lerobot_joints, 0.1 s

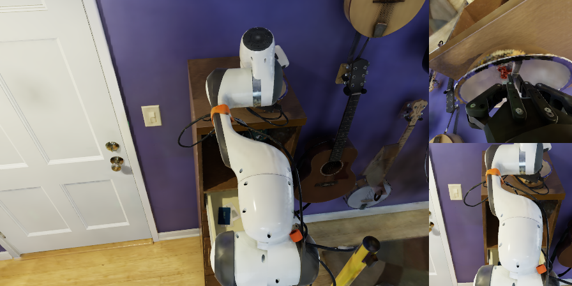R joints 11 3 -17 -73 -5 110 22, 671 -82 652, 54 -15 -83, 41 91 10, 12. Camera -172 119 1278, 70 -5 -71, -7 -100 0
{"j1.pos": 11.3, "j2.pos": 3.3, "j3.pos": -17.0, "j4.pos": -72.7, "j5.pos": -5.3, "j6.pos": 109.6, "j7.pos": 21.6, "grip.pos": 14}

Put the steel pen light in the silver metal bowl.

{"j1.pos": 11.1, "j2.pos": 4.0, "j3.pos": -17.1, "j4.pos": -72.2, "j5.pos": -4.9, "j6.pos": 109.0, "j7.pos": 19.3, "grip.pos": 0}
